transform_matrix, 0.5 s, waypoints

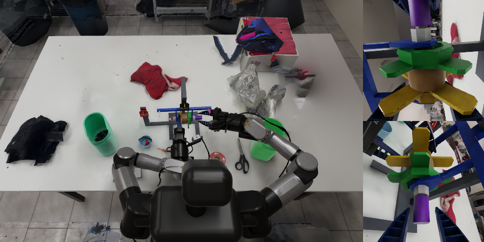R 492 -57 150, 39 84 -37, 66 2 75, 37. L 476 61 152, 100 1 1, 1 2 -100, 60. Camera -125 43 1157, 51 0 -86, -1 -100 -1
right matrix: -0.636 0.664 0.393 0.492 0.542 0.022 0.840 -0.057 0.549 0.747 -0.374 0.150; gripper: 0.037
left matrix: 0.011 0.010 1.000 0.476 -1.000 0.023 0.011 0.061 -0.023 -1.000 0.010 0.152; gripper: 0.060

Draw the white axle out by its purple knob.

right matrix: -0.629 0.666 0.401 0.492 0.552 0.019 0.834 -0.053 0.548 0.746 -0.379 0.148; gripper: 0.036
left matrix: 0.011 0.012 1.000 0.484 -1.000 0.017 0.011 0.065 -0.017 -1.000 0.012 0.151
